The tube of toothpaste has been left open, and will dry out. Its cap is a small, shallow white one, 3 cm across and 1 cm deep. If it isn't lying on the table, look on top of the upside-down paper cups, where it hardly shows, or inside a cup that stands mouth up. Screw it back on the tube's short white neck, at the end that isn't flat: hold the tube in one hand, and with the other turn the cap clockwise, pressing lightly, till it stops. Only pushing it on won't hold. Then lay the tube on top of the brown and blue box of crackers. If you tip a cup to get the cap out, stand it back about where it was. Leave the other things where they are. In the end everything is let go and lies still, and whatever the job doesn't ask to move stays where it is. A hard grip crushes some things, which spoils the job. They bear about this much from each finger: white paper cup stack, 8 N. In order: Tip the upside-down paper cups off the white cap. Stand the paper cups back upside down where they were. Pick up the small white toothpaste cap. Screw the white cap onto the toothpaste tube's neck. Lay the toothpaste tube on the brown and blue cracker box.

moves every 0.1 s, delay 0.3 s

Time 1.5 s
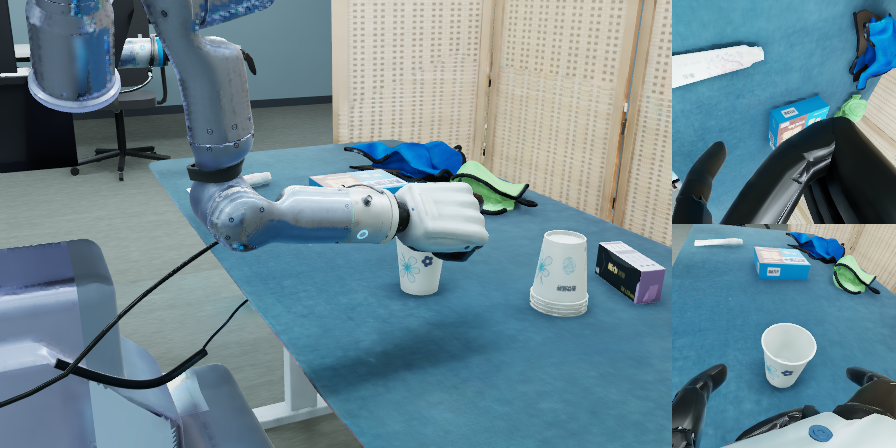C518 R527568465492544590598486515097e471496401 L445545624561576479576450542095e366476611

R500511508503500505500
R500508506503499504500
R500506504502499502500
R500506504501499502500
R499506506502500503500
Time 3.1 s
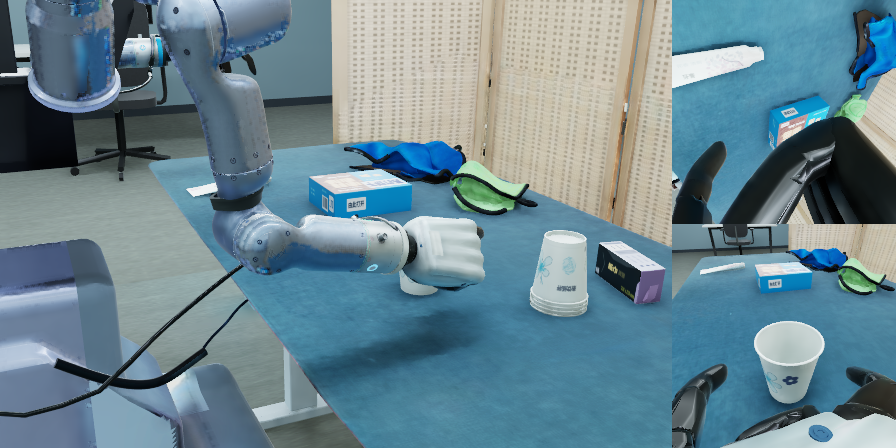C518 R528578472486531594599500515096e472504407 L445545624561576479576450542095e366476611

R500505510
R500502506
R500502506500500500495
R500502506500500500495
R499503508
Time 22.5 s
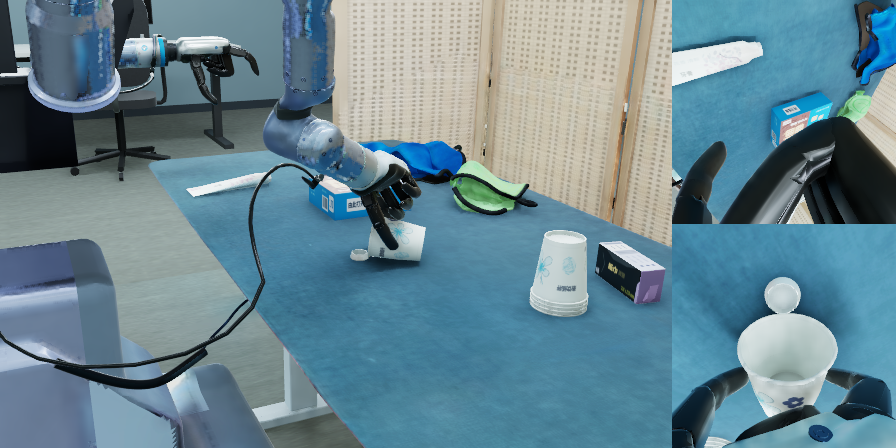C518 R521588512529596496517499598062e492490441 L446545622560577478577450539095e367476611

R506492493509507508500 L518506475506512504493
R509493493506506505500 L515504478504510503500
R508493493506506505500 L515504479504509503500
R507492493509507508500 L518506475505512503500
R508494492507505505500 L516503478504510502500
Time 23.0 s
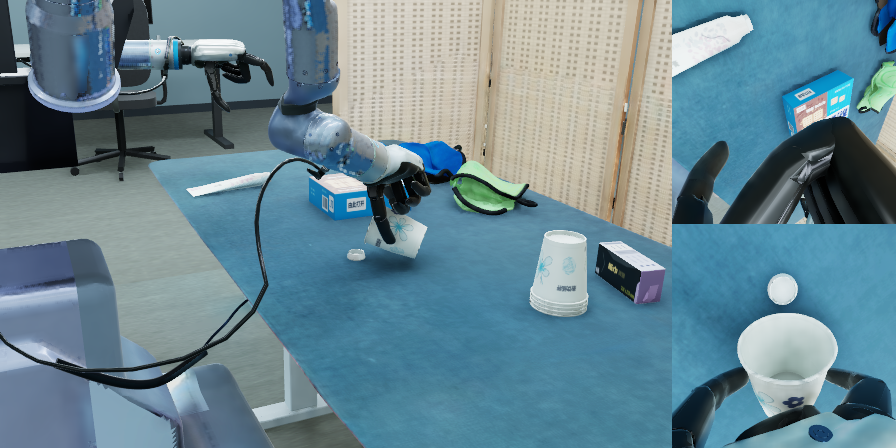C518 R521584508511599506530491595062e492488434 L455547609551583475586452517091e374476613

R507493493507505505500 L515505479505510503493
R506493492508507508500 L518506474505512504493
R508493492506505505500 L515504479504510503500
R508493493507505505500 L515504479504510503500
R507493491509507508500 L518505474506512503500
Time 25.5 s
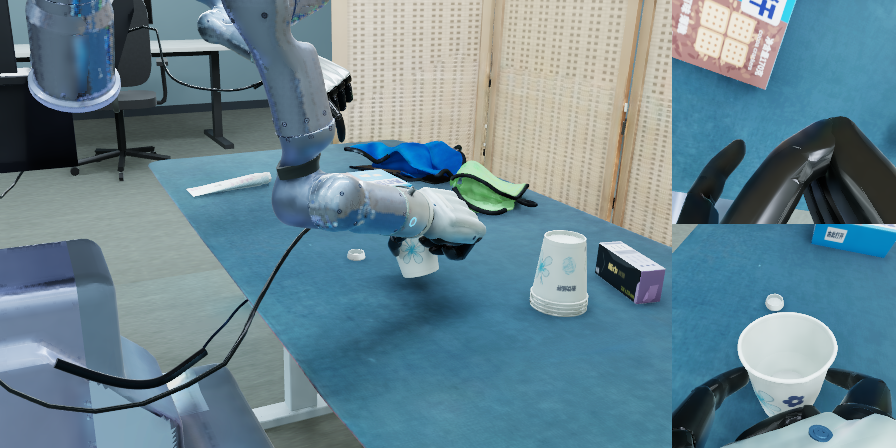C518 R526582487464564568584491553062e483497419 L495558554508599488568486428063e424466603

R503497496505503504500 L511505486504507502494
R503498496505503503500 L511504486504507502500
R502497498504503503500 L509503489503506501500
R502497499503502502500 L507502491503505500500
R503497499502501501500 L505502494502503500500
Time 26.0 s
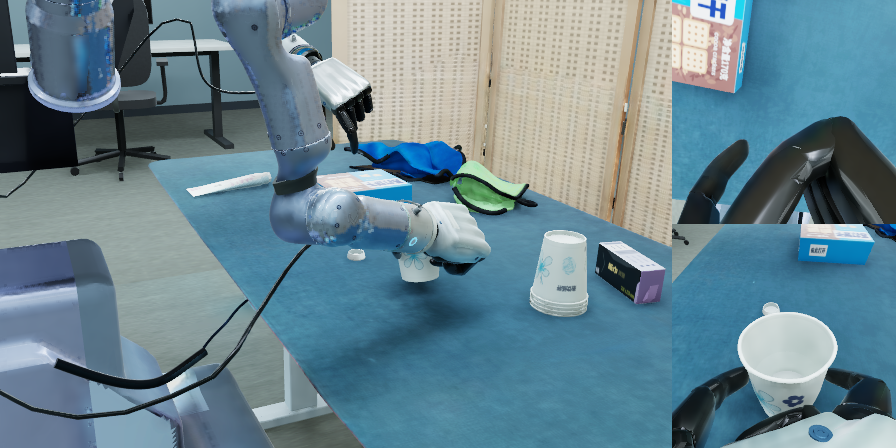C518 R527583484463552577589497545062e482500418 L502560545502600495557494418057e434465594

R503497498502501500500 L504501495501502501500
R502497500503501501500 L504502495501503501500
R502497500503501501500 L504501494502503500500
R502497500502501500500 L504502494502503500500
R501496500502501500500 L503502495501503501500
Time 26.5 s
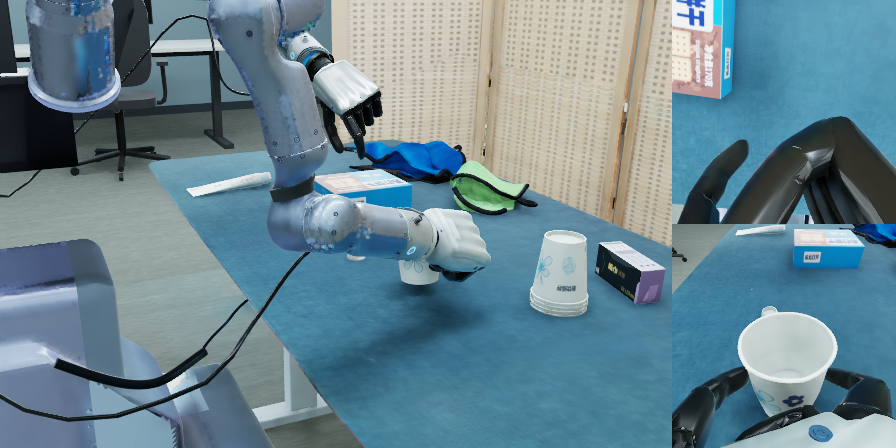C518 R527583482463547580591500542062e481501418 L505561541501600498551498414057e439465589

R502496500 L502501497
R503496501
R503496501
R502496502
R502496502
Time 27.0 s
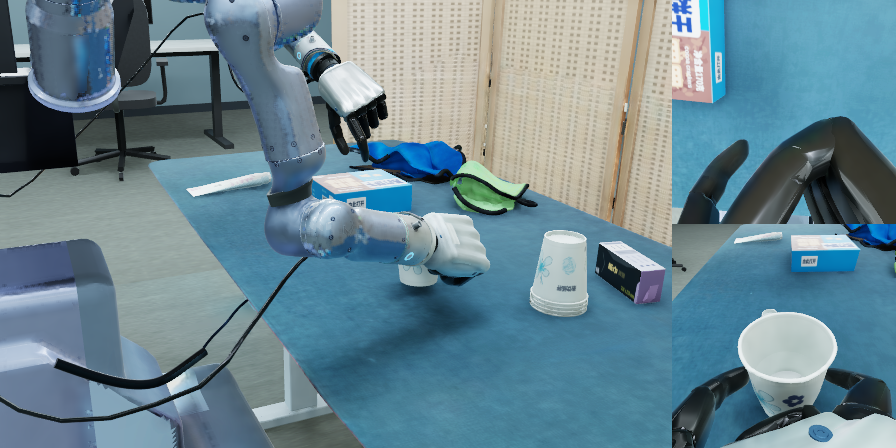C518 R527583482464544582592501540062e480502417 L506561539500600499548499412057e441465586

R502497501
R501497501
hold
hold
hold
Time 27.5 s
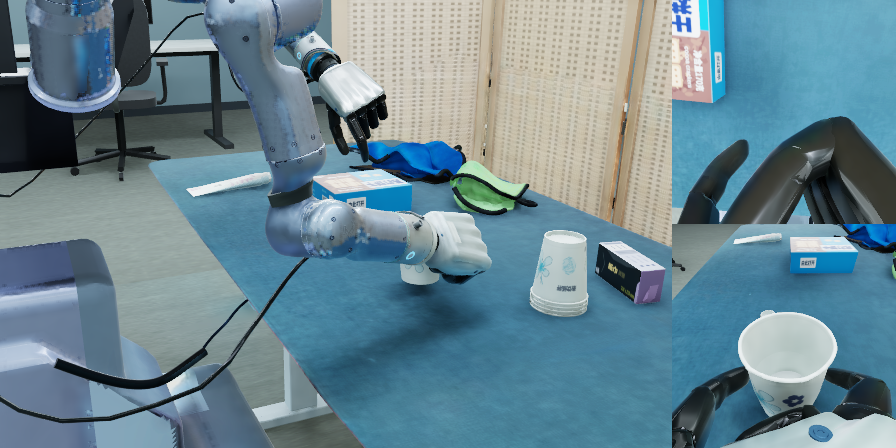C518 R528583482464544582592500540062e480502417 L506561539500600500548500412057e441465585

hold
R501501500
R500503500
R499505500499500501500
R498508501
R498506500
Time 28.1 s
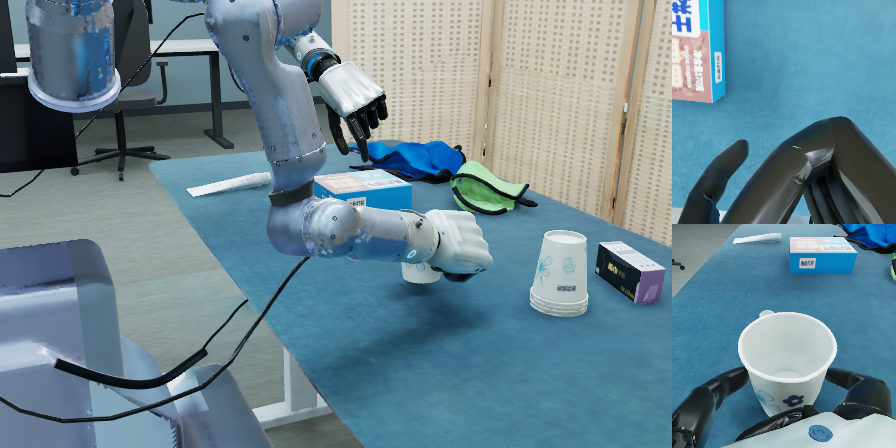C518 R528582482464544582592500540062e480502417 L506561539500600500548500412057e441465585

R498507501
R498508500499500502500
R497507500
R498505501
R498504501
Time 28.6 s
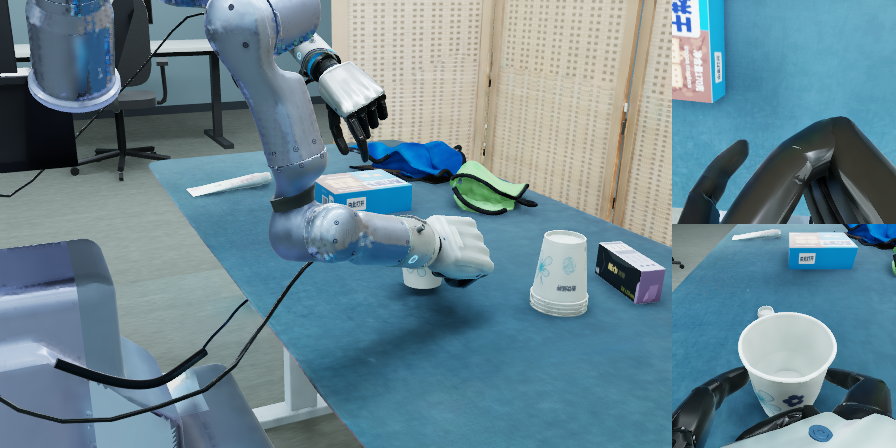C518 R528585482464545582592501540062e480504418 L506561539500600500548500412057e441465585

R498503501
R498502500
R498502500
R498502500
R499502500
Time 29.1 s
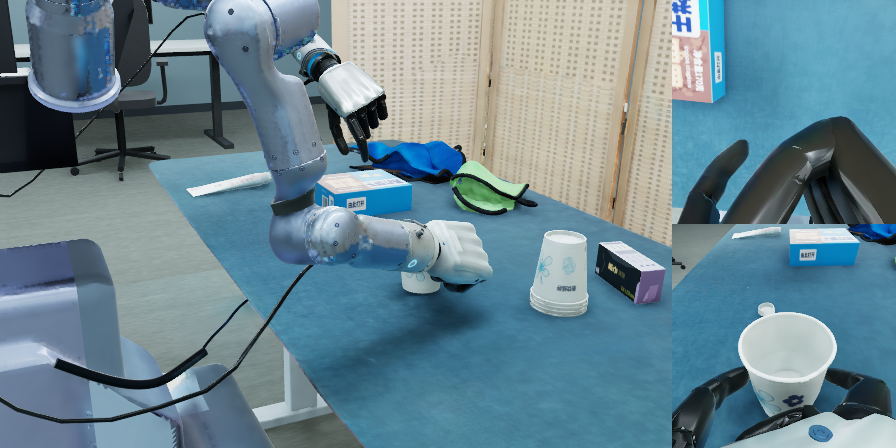C518 R528586482464545582592502540062e480505419 L506561539500600500548500412057e441465585

hold
R499501500500500500509
R499501500500500500509
hold
hold
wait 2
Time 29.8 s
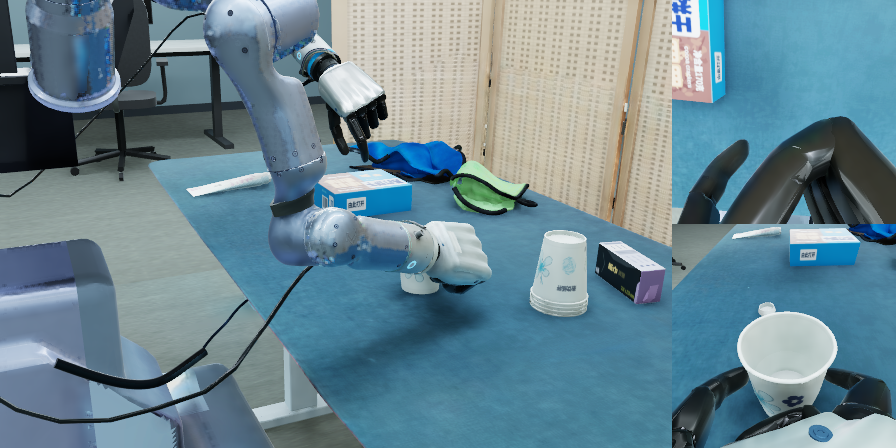C518 R528586482464545582592502540062e479505419 L506561539500600500548500412057e441465585

R500500500500500500518
R500500500500500500518
R500499500500500500510
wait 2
R502499499
R504496494
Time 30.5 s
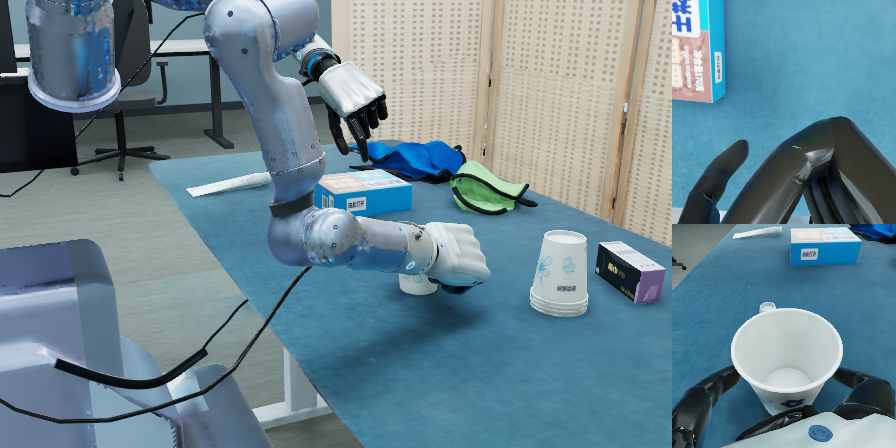C518 R527587482463545581592502540076e479505419 L506561539500600500548500412057e441465585

R506494489
R510487480
R511482474
R509487480
R505481488499500506500
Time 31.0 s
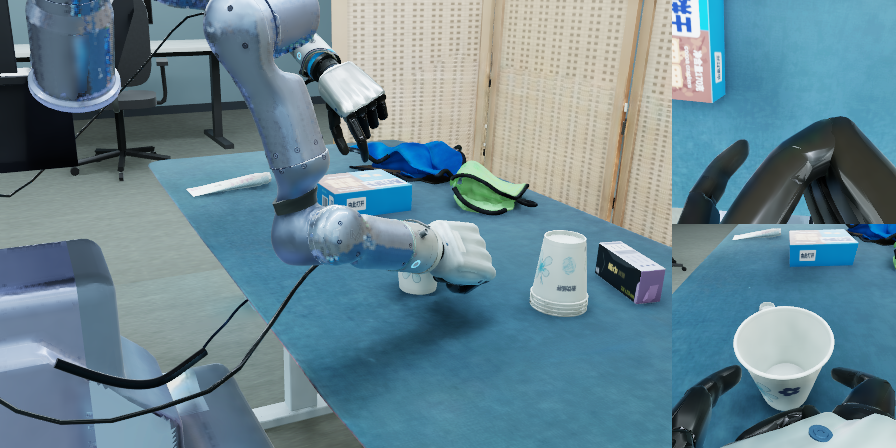C518 R529585479463544582592502540076e480503418 L506561539500600500548500412057e441465585

R503471491500500513500
R507476492499500508500
R504477494498500509500
R499471497499500515500
R505473497499500509500
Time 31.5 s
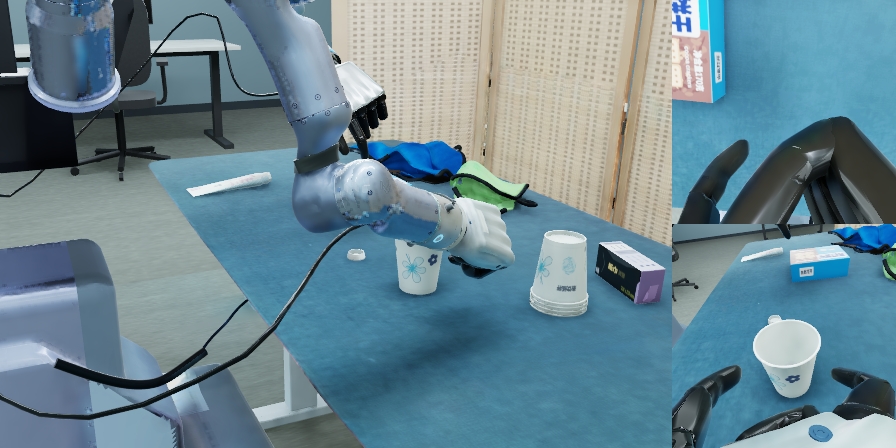C518 R533574471460540582591511539076e483491415 L506561539500600500548500412057e441465585

R503476502499500510496
R498472506499501516500
R500469514499500516500 L500504495
R499474520499499516500 L501509489
R495481527499499515495 L501515478
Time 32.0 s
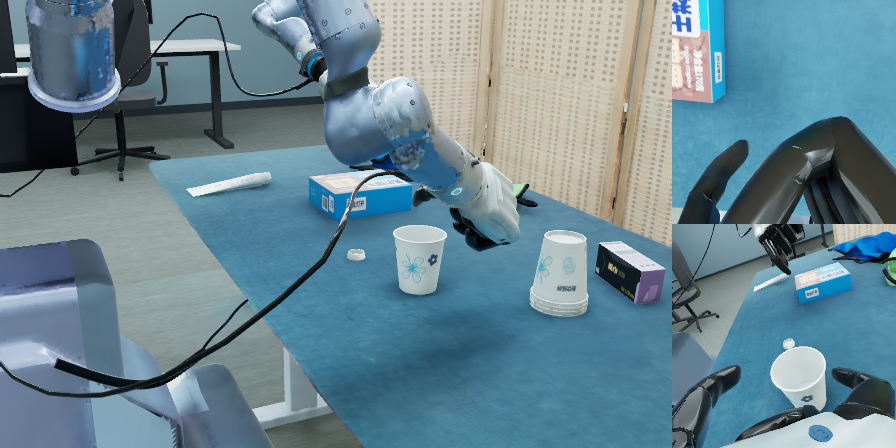C518 R533562471453529583587533537076e488476418 L506561539500600500548500412057e441466585

R495484530498499514495 L502519471
R496490523499499511495 L500516476
R496490522499498510495 L500516476
R494489526499500513495 L502519473
R494490525500499510500 L500516475
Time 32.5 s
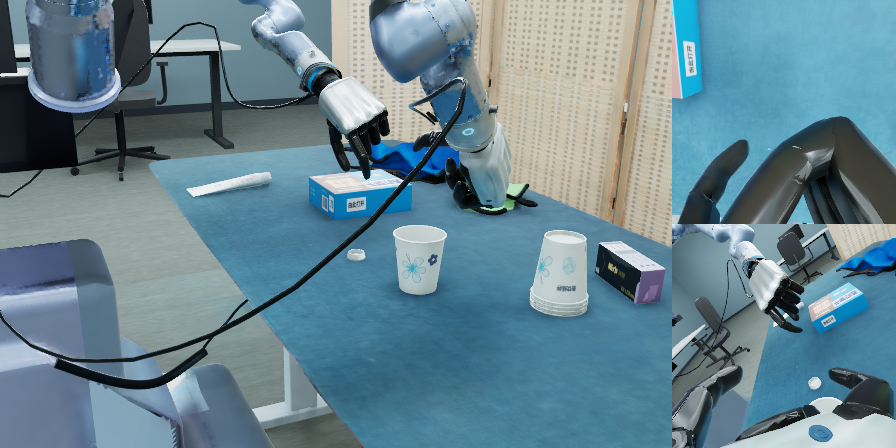C518 R532550482448515584575556536072e491463429 L507567531500600500548500412057e443471582

R494490525500499511495 L500518477
R494490526499499513500 L502520478
R493490524499498510500 L500518479
R494493519499498508500 L500516486
R495494517500499508500 L502515493
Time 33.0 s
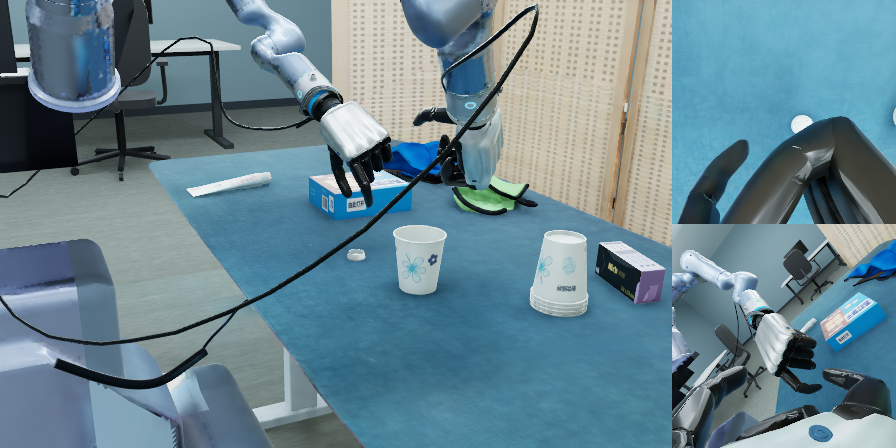C518 R531545494448504585562571535062e492460439 L507576520500600500548500412057e445479577

R495494517500499508500 L501514495
R495496513500499507500 L500512497
R495497510500499505500 L499509497
R496499507500499503500 L499506498
R497499506500499503495 L500505499
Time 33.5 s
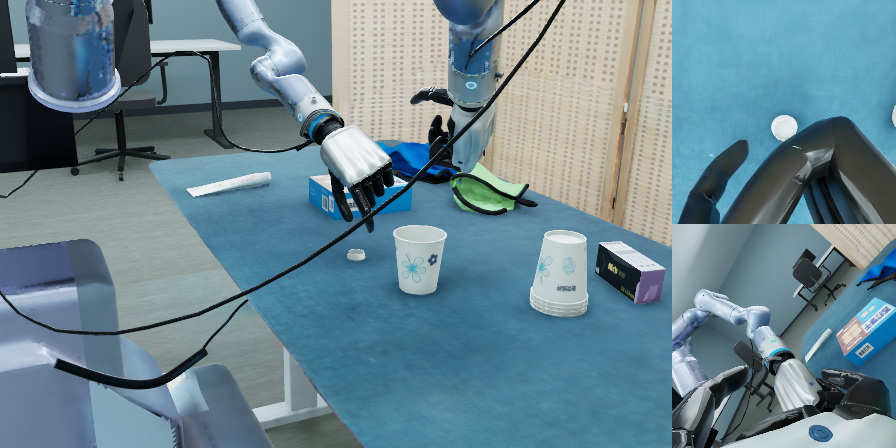C518 R530540503447496585550579535061e493461446 L508583515500600500548500412057e446487572

R498498506500500503495 L501506499
R497498507499500503500 L500507499
R497498507499500504500 L499507499
R497499506500499503500 L499505499
R497500503 L500503500
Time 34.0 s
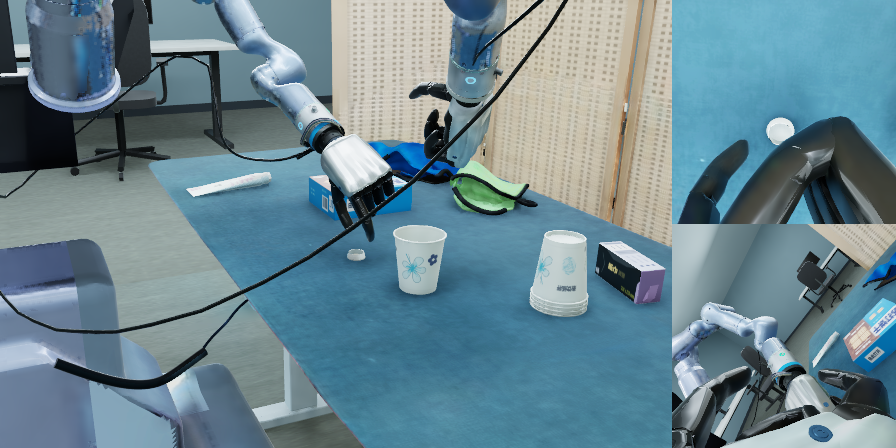C518 R529539507448493585545582535056e493463449 L508586513500600500548500412057e446490570

R498501500
hold
hold
hold
L498503500500499500493
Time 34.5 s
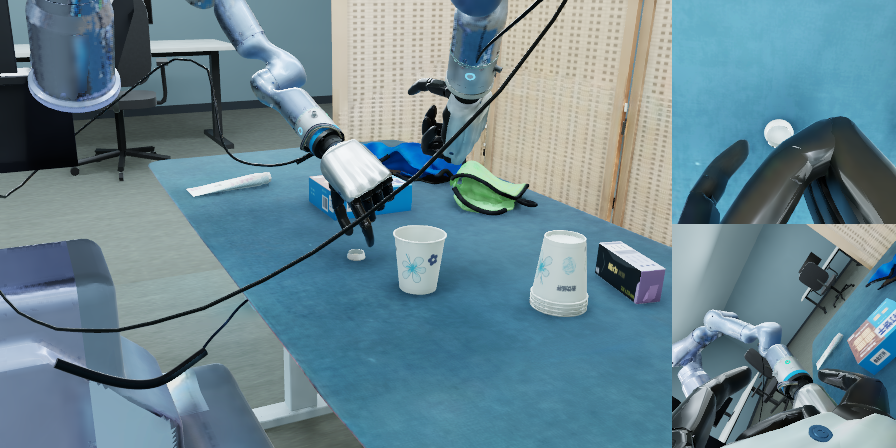C518 R529538508448491585543583535056e493463450 L508588513500600500548500412057e445492569

L496507501500499500493
L495510500500500501491
L497509500500500500494
L498508500
L498506500
L500505500
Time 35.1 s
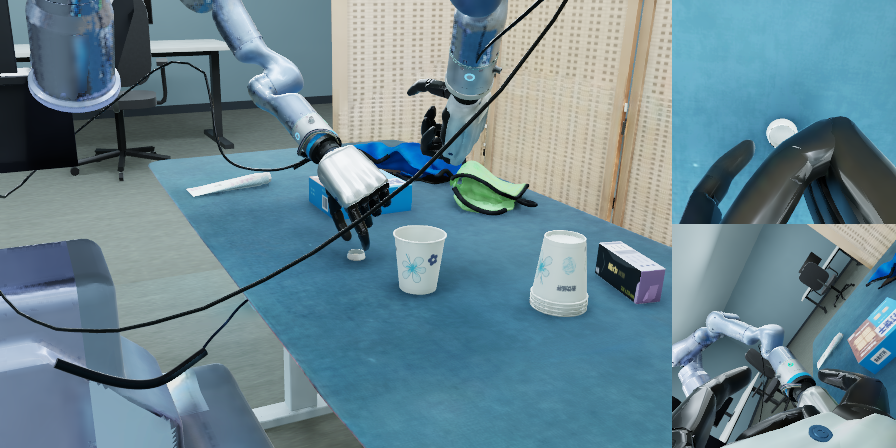C518 R528538508448491585543583535056e493464450 L506591513500600500548500412046e445494569

L500507500
L500506500
L499505500
L500503500
L500502500
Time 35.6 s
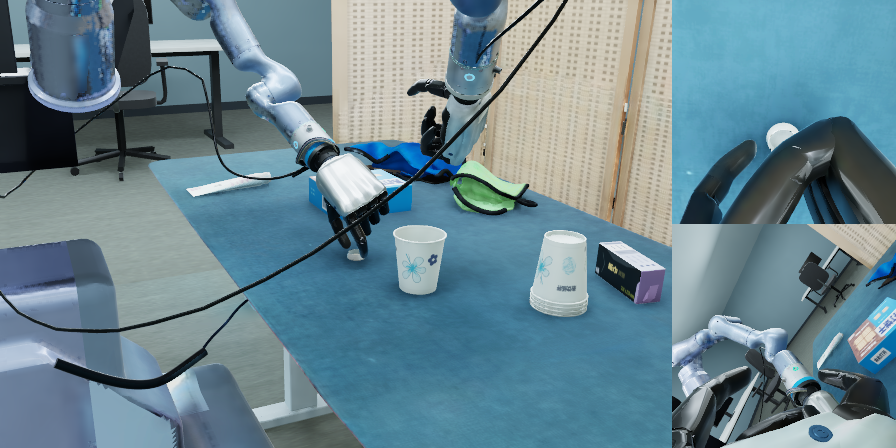C518 R528538508448491585543583535056e493464450 L506594513500600500548500412044e444497568

hold
L500500501500500500479
L500500500500500500479
L500500500500500500493
hold
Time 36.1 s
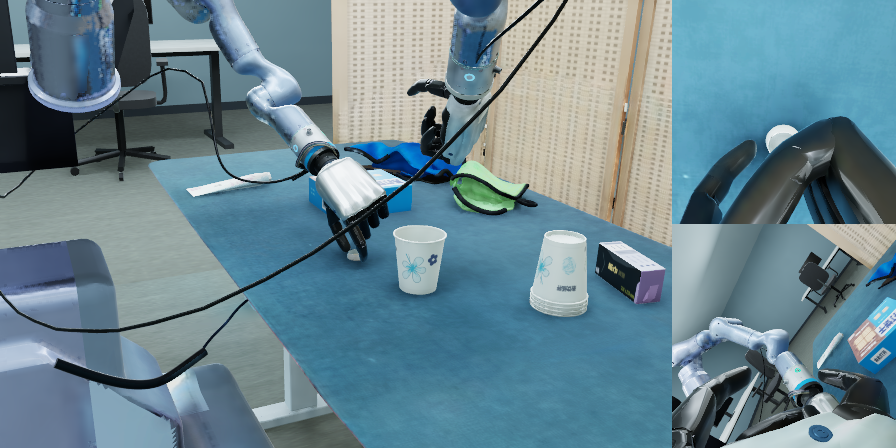C518 R528538508448491585543584535056e493464450 L506595513500600500548500412044e443498567

hold
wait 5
L500493501
L499485502
L501472504498499500500
L501464505497498500500
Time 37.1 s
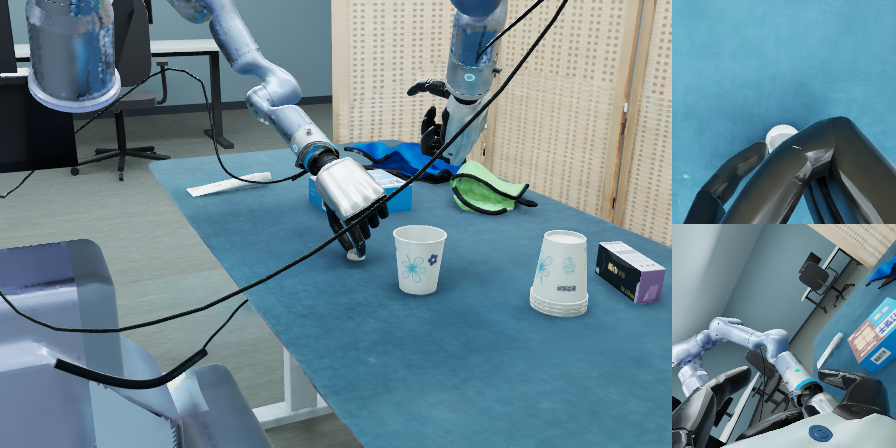C518 R528538508448491585542584535056e493464450 L505595513500600500548500412026e443497568

L502473505
L501481506492495500500
L501484508486492499500
L502481511483490499500
L502481511482490499500
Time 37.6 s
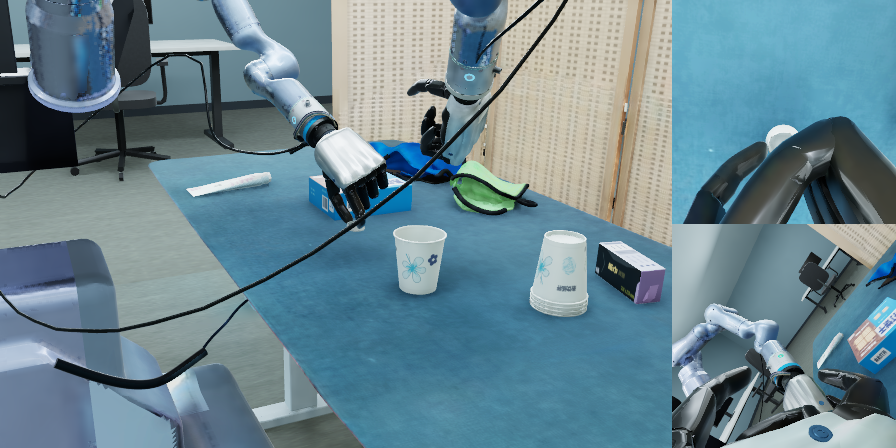C518 R528538508448491585542584535056e493464450 L505583515500600496550496413026e444488576

L502481511482490499500
L502482511483490499500
L502482510483491499500
L502482510482491499500
L502482511482490499500
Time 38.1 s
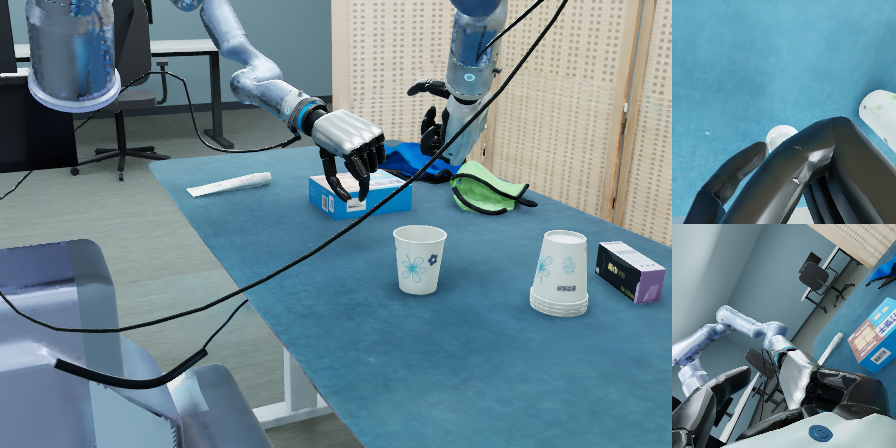C518 R528538508448491585542584535055e493464450 L506575520504595468563473427025e437493585

L502482511483490499500
L502482511483490499500
L502482511483490499500
L502483511482490499500
L502482511482490499500
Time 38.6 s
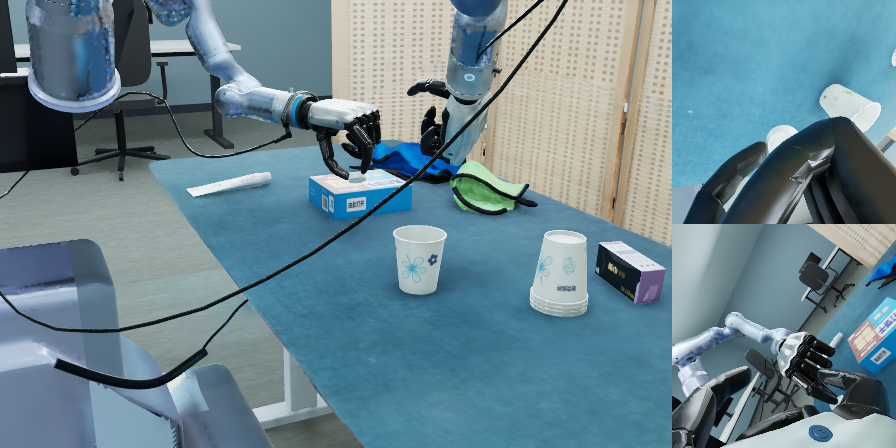C518 R528538508448491585542584535055e493464450 L506567525511582444572455447025e430499589

L502482511483490499500
L502482510483490499500
R497500506 L501482509482490499500
R494501511 L501482509482490499500
R489499521 L501482510482490499500
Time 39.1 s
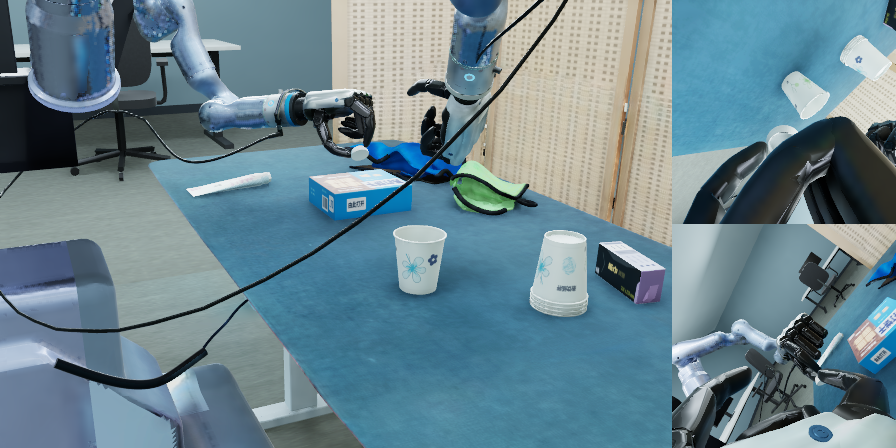C518 R528538508448491585542584535055e493463450 L507557531524560424578442479025e422507591

R486499528 L501482510482491499500
R484498533 L501482510483491499500
R487499530 L501483509485491499500
R491498521 L501488505489494499500
R492499517 L501491504491495499500
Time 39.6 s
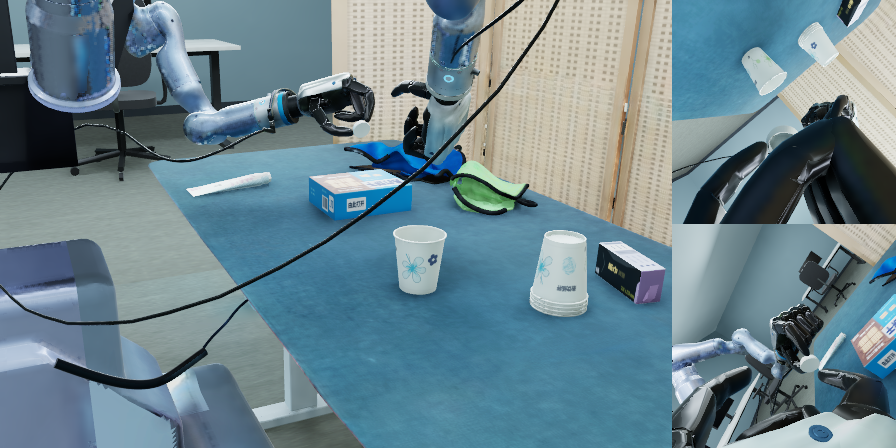C518 R522540517447491585542584535055e492460455 L508549536538534414579439511025e416514589

R493500516 L501491505492495500500
R493499515 L500491505492496500500
R494500512 L500492504493497499500
R495500510 L501494504495497499500
R497499508 L501496503497497500500
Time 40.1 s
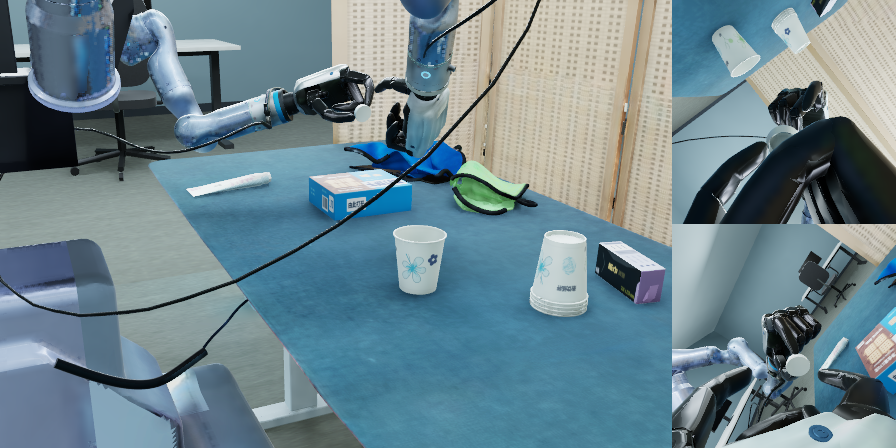C518 R517540526448491585542584535055e490456461 L508543538547519414576442529025e413517587

R498499507 L501496502497498500500
R498499507 L500496502496498500500e504499498
R496500507 L501496503496498500500e505499498
R496500508 L500496500497499499500
R498499506 L500497501
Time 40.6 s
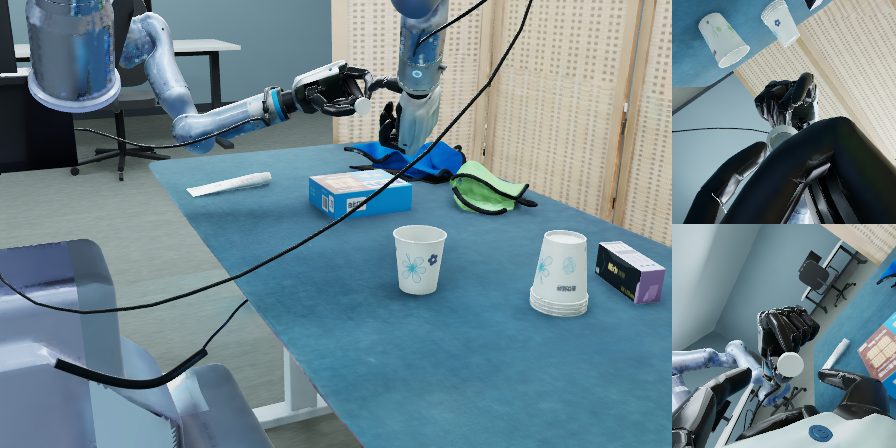C518 R515540530447491585542584535055e489455463 L508541540551512415575445536025e412518587

R500499503
hold
hold
hold
hold
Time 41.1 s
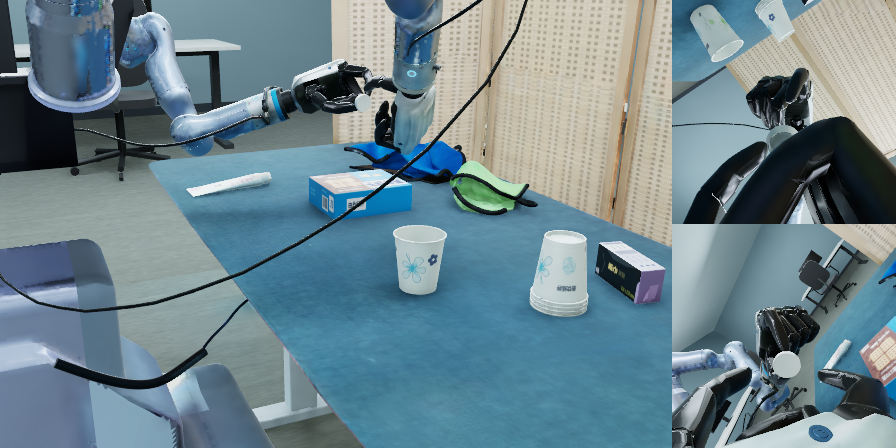C518 R514540532447491585542584535055e488455464 L508540540552509415574445539025e413518586

hold
R498499504
R495500506
R492500509500500500491
R493500509500500500491
R493499508
R494499506
R497499504
R498499504
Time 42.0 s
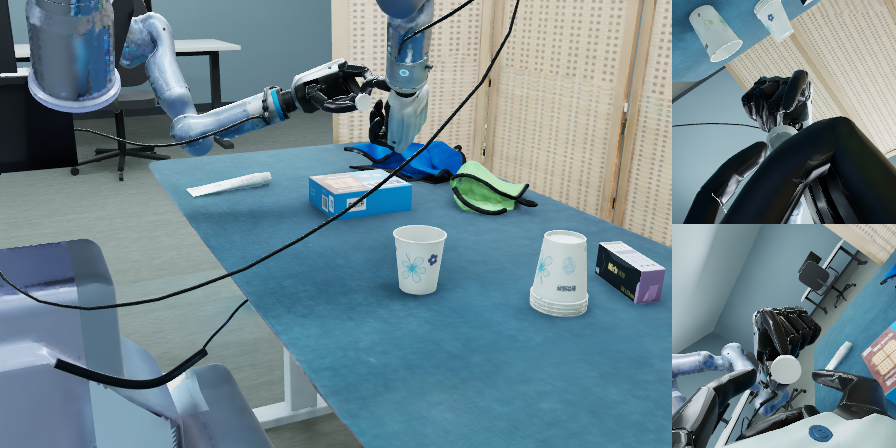C518 R511540536448491585543584535046e487454466 L508540540552509415574445539025e413518586

R497499505
R496499505
R497499504
R498500503
R498500502
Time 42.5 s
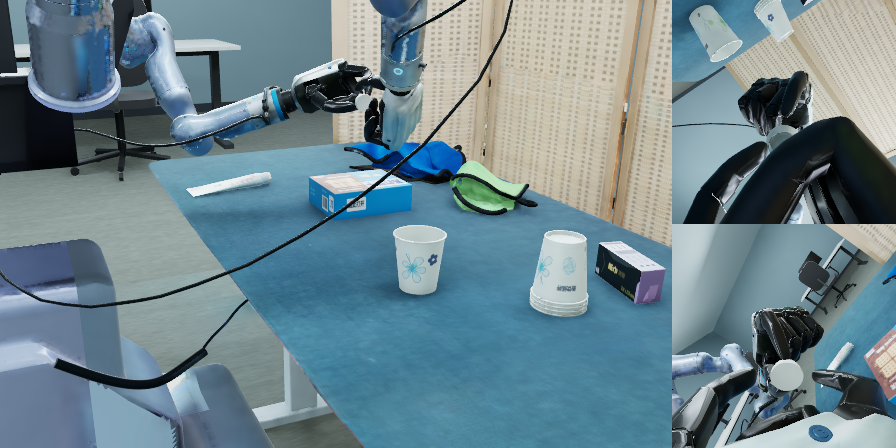C518 R510540538448491585543584535046e487453467 L508540541552509415574445540025e413518586

hold
R499500501500500500476
R499500501500500500476
R499500501500500500492
hold
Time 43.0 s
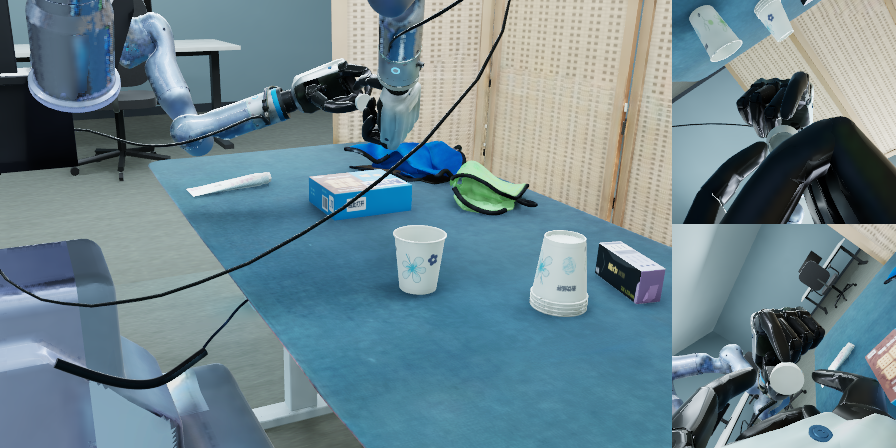C518 R509540539448491585543584535039e486453468 L508540541552509415574445540025e413518586

hold
hold
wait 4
L500500500500499501526
L500500500500499501526
L500499499499500500515
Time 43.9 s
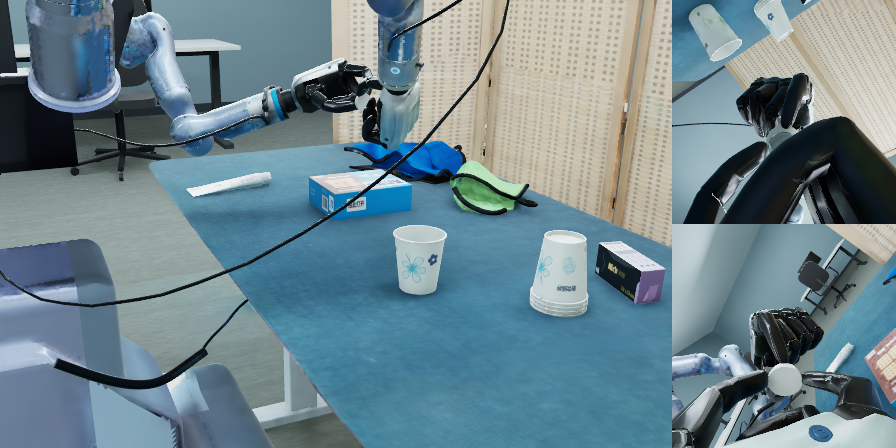C518 R509540539448491585543584535027e486453468 L508540540552509415574445540025e413518586

R502500499 L500498498499501499505
R502500499 L500499498
R502500499
R502500499
L495498507500499501506
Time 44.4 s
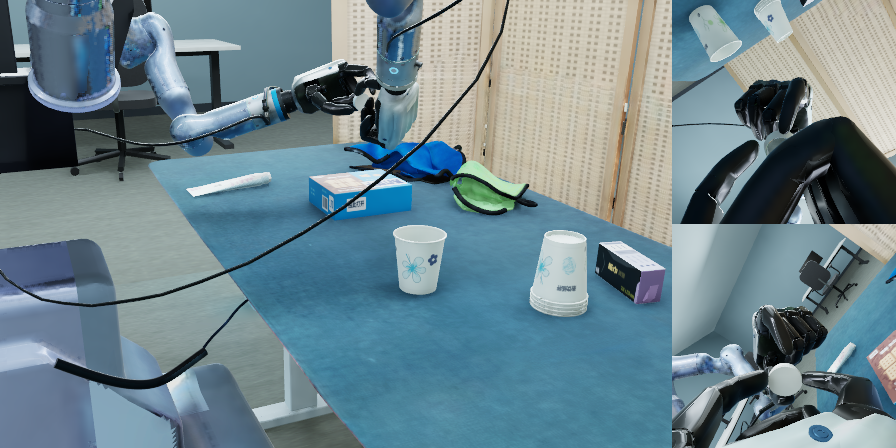C518 R509540539448491585542584535026e486453468 L508540541552509415574446540041e413518586

L490498515500498502506
L484500526500496504508
L481501531499494505507
L482501528499494505505
L484504524499491508500
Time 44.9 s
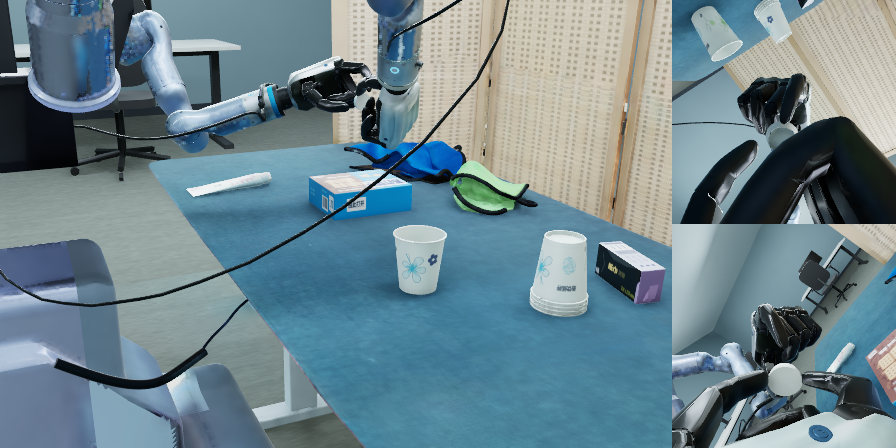C518 R509540539448491585543584535026e486453468 L506539544554510416574447542043e410517589

L484507523498488511500
L482508523496486513500
L482507524497486513500
L483506524496486512500
L484506525496486511500
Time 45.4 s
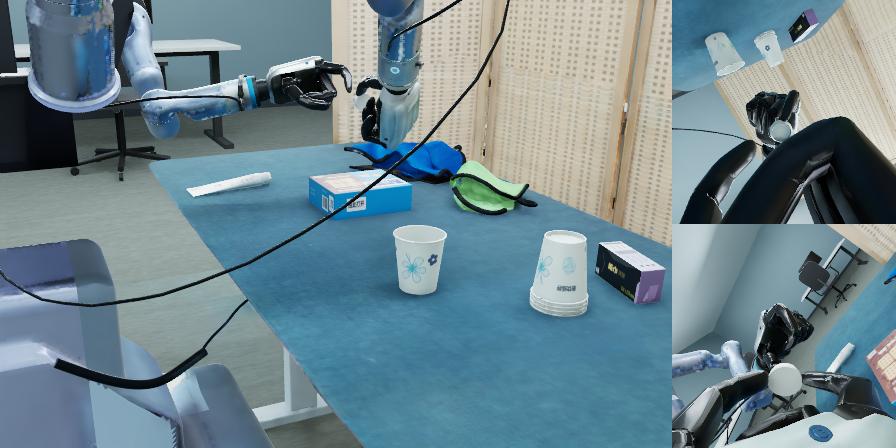C518 R509540539448491585543584535026e486453468 L498542557565518427573458554046e400514597

L483507524497485511500
L483507524497485512500
L484507523496485512500
L484506523497486511500
L484507523497485511500
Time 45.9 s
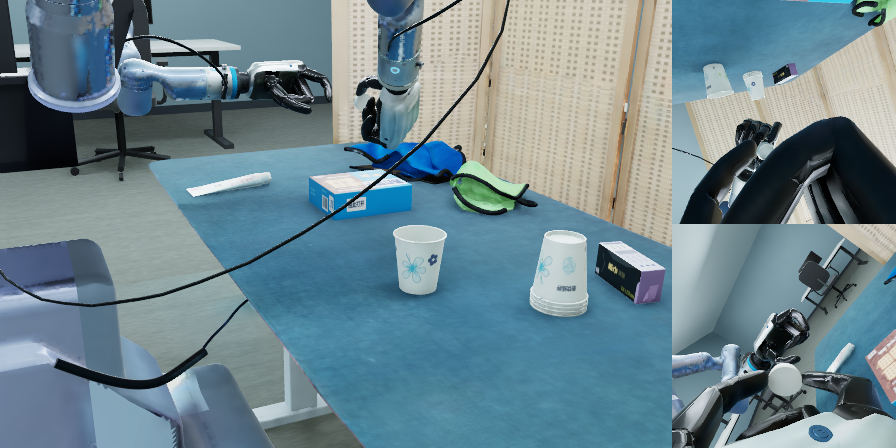C518 R509540539448491585543584535026e486453468 L489546570576533444564475573046e392514598

L484507523497485511500
L485507522496485511500
L485507523497485511500
L485506523497485511500
L485507523497485511500
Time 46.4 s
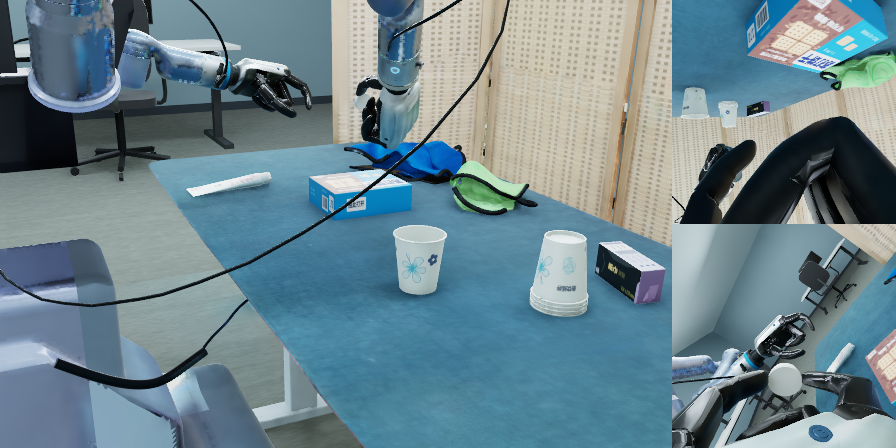C518 R509540539448491585543584535026e486453468 L481551582579549463547490588046e390517595

L486507523498485511500
L486507522498485511500
L485508523498485511500
L485510523498485512500
L485512522498484512500
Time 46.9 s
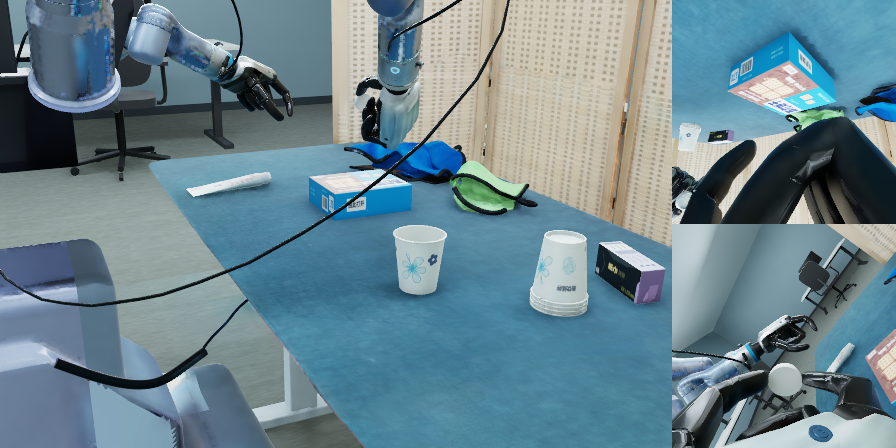C518 R509540539448491585543584535026e486453468 L473555594574565481524501597046e396520591

L486513521498484512500
L485517520498485512500
L484519520499485512500
L483524518499485513500
L483526517499485513500
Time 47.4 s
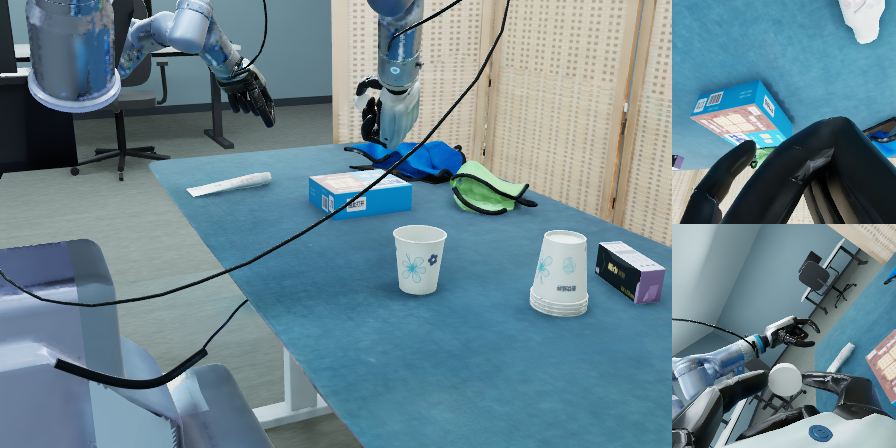C518 R509540539448491585543584535026e486453468 L465561605560580497497506600046e405521587

L484529515498485512500
L486527513498486511500
L490520508499491508500
L492516507500493506500e514493499
L492515506500493506500e515491500
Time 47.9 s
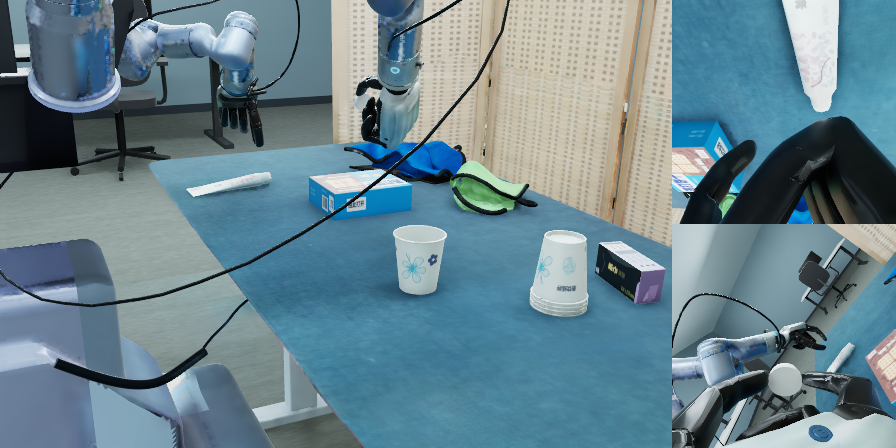C518 R509540539448491585543584535026e486453468 L457573614541591508471505596046e412521583

L493511509500494506500
L495509507500495504500
L496508506500496503500
L497506503500497502500
L497506502500497502500e509493500
